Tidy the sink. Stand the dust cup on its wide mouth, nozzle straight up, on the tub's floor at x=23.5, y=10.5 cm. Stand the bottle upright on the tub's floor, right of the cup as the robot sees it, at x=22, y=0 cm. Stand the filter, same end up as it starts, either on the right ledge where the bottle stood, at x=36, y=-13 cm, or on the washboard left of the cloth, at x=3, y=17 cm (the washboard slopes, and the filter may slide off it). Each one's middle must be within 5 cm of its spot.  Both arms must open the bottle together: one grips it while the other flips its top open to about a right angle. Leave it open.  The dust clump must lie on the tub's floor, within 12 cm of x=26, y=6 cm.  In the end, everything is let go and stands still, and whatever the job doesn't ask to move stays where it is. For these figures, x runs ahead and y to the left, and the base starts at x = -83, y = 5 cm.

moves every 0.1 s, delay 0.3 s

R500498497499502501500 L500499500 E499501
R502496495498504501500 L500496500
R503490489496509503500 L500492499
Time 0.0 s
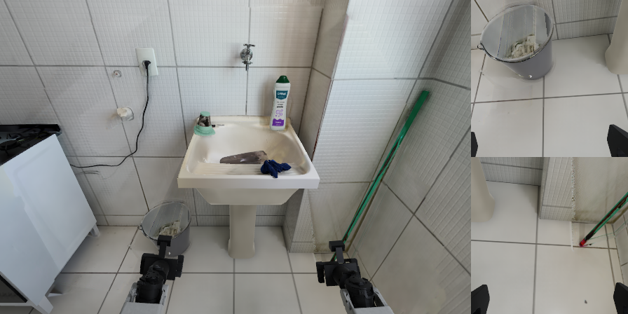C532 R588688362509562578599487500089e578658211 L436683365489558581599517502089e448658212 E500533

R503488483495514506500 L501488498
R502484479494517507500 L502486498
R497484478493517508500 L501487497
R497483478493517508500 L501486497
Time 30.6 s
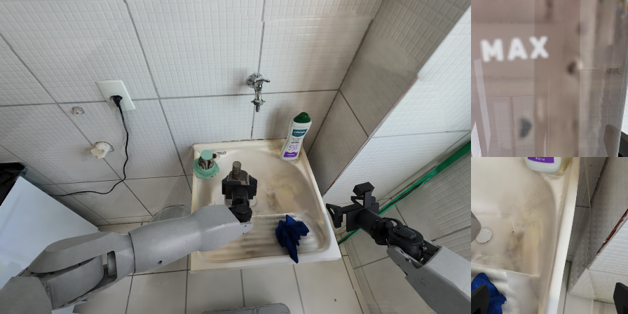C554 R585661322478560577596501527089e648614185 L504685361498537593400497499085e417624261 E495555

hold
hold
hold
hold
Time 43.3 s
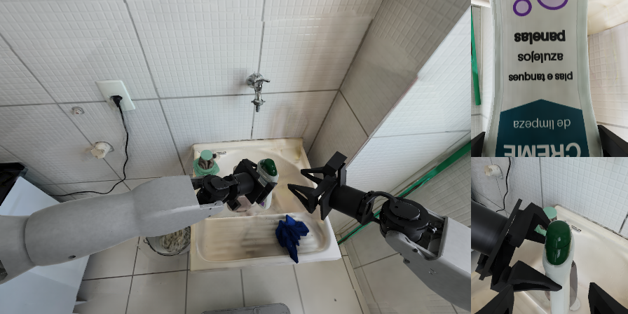C554 R537614316433539564570502572053e652616209 L525640333570549552442497581073e388597261 E495555

R496501506 L501497501
R497501506 L500498501
R496502505e500499508
R496503506e500499509
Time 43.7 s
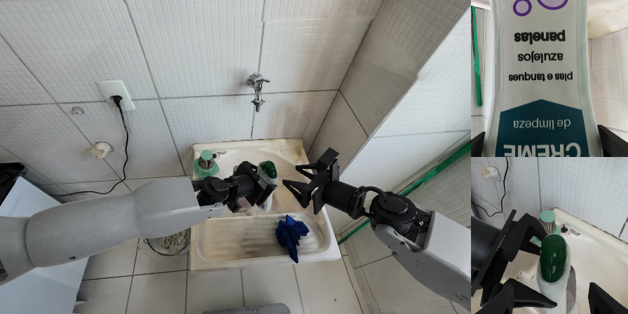C554 R535615319433538564570501572053e649619213 L525641332570550551442499581073e388597261 E495555

R498501504
R500498503
hold
hold
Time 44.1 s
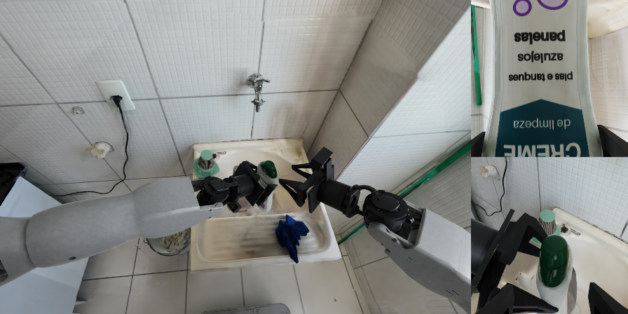C554 R533617321434538564570501571053e648620215 L525641332570550551442499581073e388597261 E495555

R499500502
R497501504
R495502508500499500500
R493502511500499501500
R491502513
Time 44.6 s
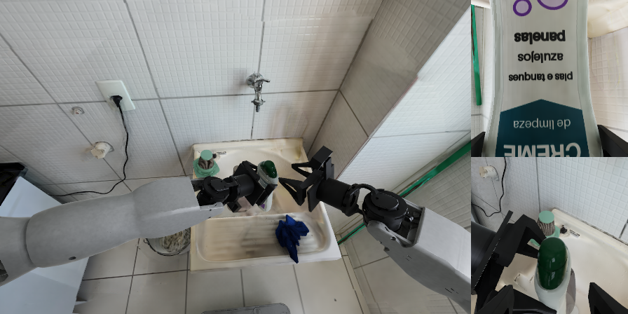C554 R533617322434538564570501571053e647620216 L525641332570550551442499581073e388597261 E495555

R489503514499500501500
R488503513e491506517
R489502513e492504517
R490502512
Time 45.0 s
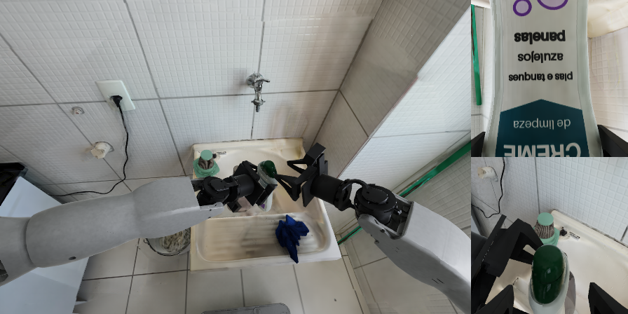C554 R530619326433538564570502572053e645623220 L525641332570549551442499581073e388597261 E495555

R491502512
R491502510
R492501508
R496501506
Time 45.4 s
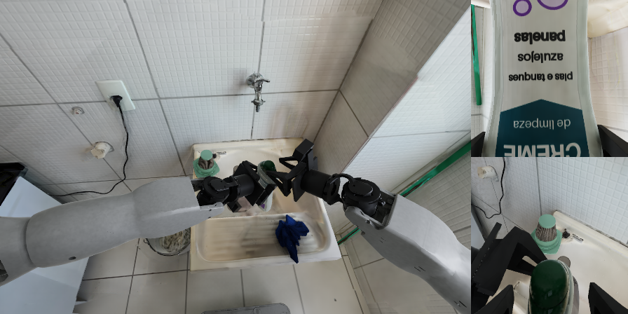C554 R526621330433538563569503572053e641625225 L525641332570549551442499581073e388597261 E495555

R497501503
R498500501e503496504
Re503495504
R500498501500499500495
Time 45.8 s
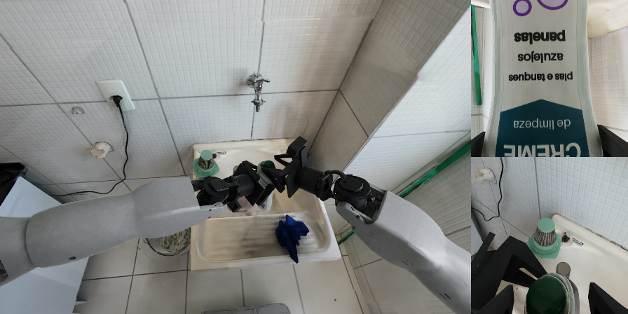C554 R523622332433538564569503572053e639627228 L525641332570549551442499581073e388597261 E495555

R501498502500500500495
R501499501500500500490
R500499500500500500490
R500499500500500500490
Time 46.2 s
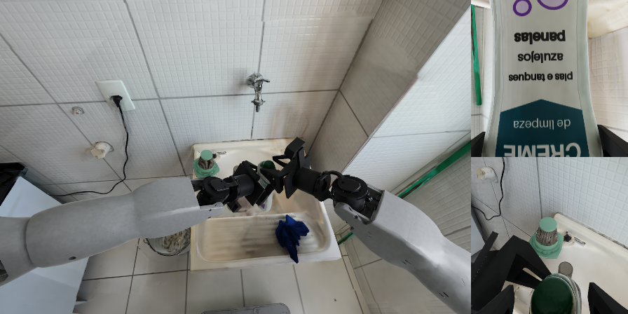C554 R522623332433538563569503572051e639627229 L525641332570549551442499581073e388597261 E495555

R500499500500500500490
R500499500500500500490
R500499500500500500490
R500499500500500500490
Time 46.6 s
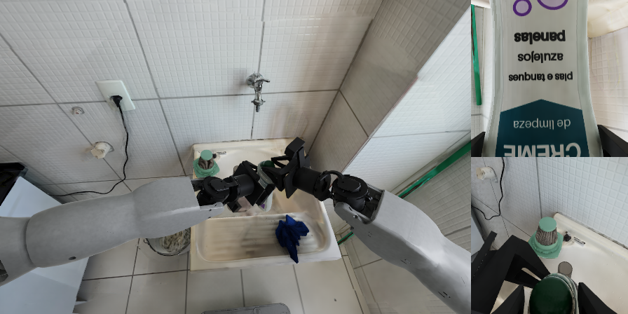C554 R522623332433538563569503572036e639627229 L525641332570549551442499581073e388597261 E495555

R500498500500500500495
R500498500500500500495
R500498500499500502495
R500498500497500503505
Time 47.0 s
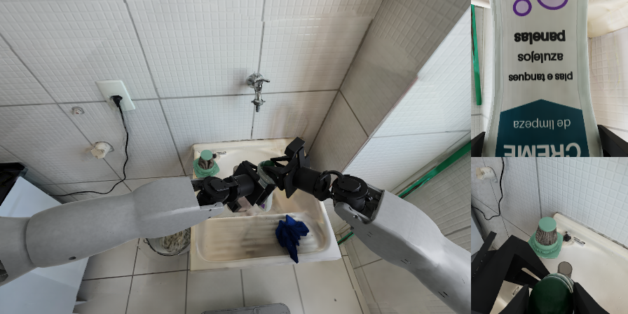C554 R523623332433538563569503572031e639627229 L525641332570549551442499581073e388597261 E495555

R501498501494500507500
R501497501491500510500
R501498501489500513500
R500497500488500514500
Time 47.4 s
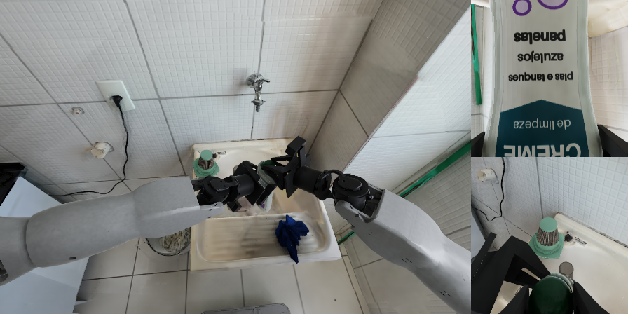C554 R523622333432538562569506572031e639627228 L526640332571549551442499581073e388597261 E495555

R499497499487500514500
R499497499487500514500e495504496
R499498499487500514500e496502496
R500497500488500514500
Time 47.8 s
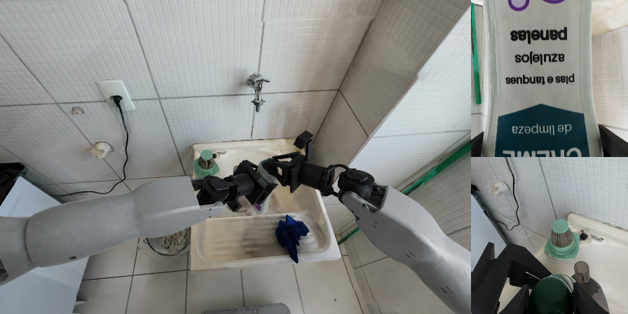C554 R524622334426536557567528569031e636630226 L526640332570549551441499581073e388597261 E495555

R500497499488499514500 L501498499
R500497500488499514500 L501498499
R500497500488500514500 L501498499
R500498500487500514500e497501497 L501498499
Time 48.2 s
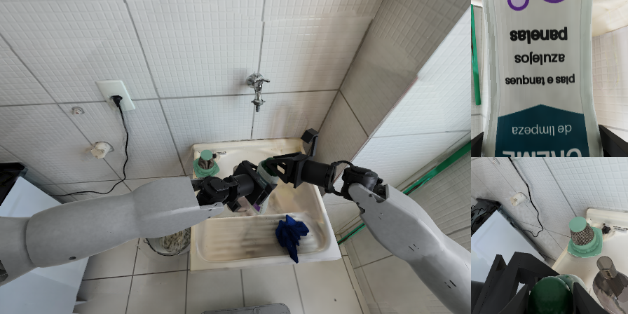C554 R524621334421532552561549562031e634631225 L525641332570549551441499581072e388597261 E495555

R500499500487500515500e500499498
R500498500488500514500 L501498499
R501498500488500513500 L501498500
R500498500488500514500 L501498500
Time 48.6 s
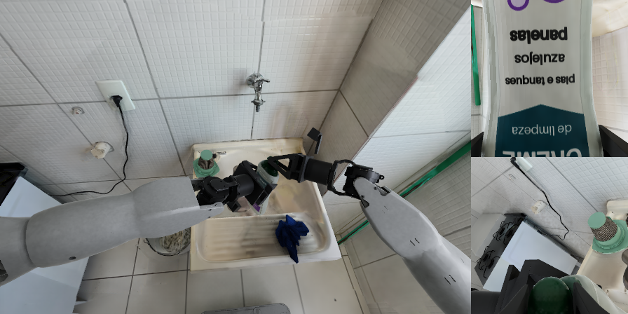C554 R525621335416525547550570551031e631634223 L525641332570549551441499581072e388597261 E495555

R500499501488500514500e499500498 L501498500
R500500500487500514500e503497499
R501500501488500514500 L501498499
R501500501488499513500 L501498499
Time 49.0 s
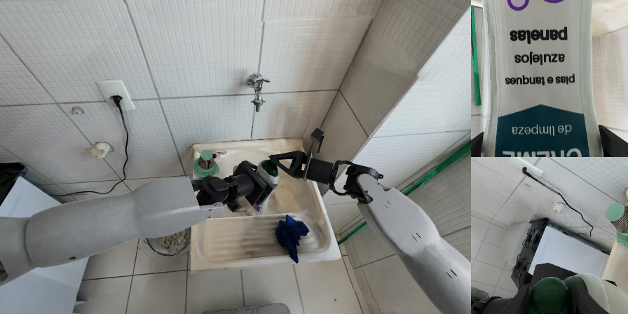C554 R526620336411516544533587536031e629635221 L525641332570550551441499581072e388597261 E495555

R500499500488500514500
R500500500488500514500e497501496
R500501500487500514500e498500496
R500500500488500514500
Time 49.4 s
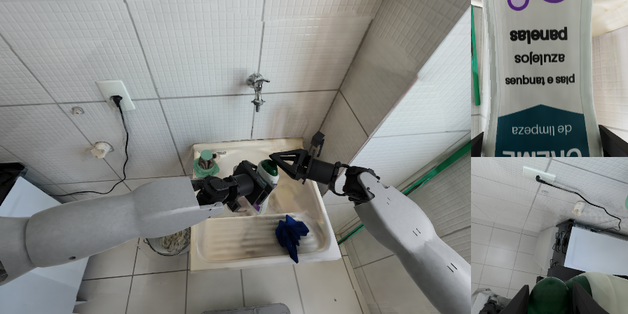C554 R527620336409506542516597520031e629636221 L525641332570549552441499581072e388597261 E495555

R500502500489500512500
R500501500489500512500
R499500500492500509500
R499500499495500506500
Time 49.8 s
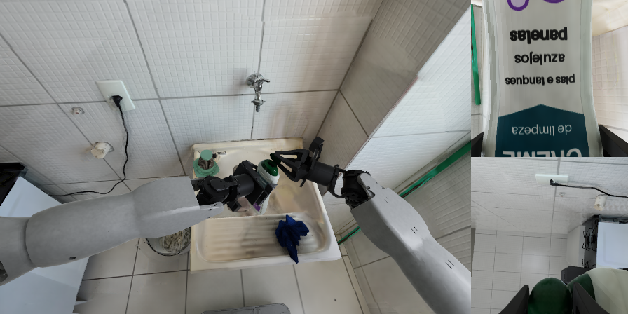C554 R527620337409496542498600504031e627637219 L525641332570549551441499581072e388597261 E495555

R499500499498500503514
R499500499499500501511e494503497
R498500499500500500507e494502497
R498500498 L498499504
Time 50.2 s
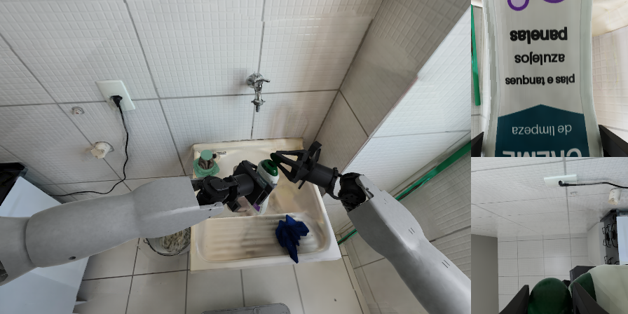C554 R528620337410491542487599494031e626638218 L525641332570549552441499581072e388597261 E495555

R499500498 L497499505
L498499504
L498499504
L498499504
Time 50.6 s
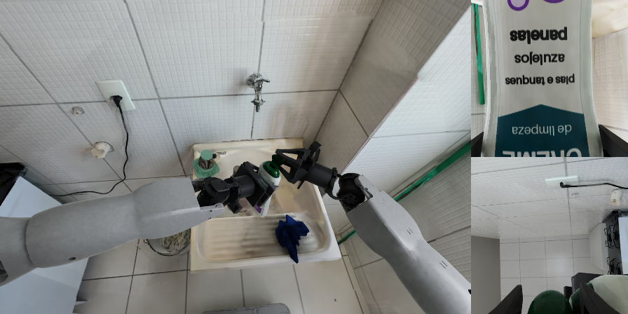C554 R528620338410490543486599494040e624639218 L526641331571549550443500582072e388597261 E495555

L498499503
L498498502
L499498502
L499499502
L499499502
L499498501
L500498500
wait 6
R503499498
R507499496
R516500492499500500540 L499499500
R522501489499500500540
R523504489501500496535 L490499496500499499490
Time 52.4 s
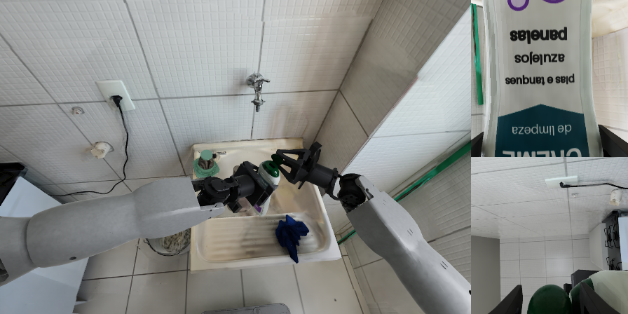C554 R528620337410490543486599494040e625638217 L526641332571549551442500581072e389597261 E495555

R521504492503501494516 L483499491
R512500498505501492506 L473500485500498498490
R505499502506501490500 L462504484501497499490
R501499504506501490500 L462504483501497499490
